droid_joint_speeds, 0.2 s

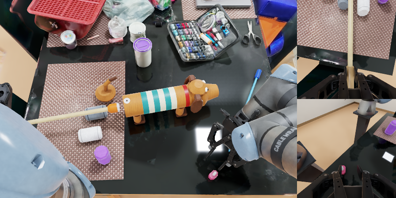R joints -68 -85 -144 -59 129 -116, 222 -179 74, -46 50 -73, 74 67 -1, 45. L joints -41 -80 -137 -58 84 128, 329 441 83, 3 -14 -99, -98 -19 0, 21. Camera 1 -7 854, 48 3 -88, 1 -100 -2

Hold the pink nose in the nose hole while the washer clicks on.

[-0.02, -0.02, 0.01, -0.03, -0.01, -0.03, 0.49, 0.00, 0.00, 0.00, 0.00, 0.00, 0.00, 1.00]
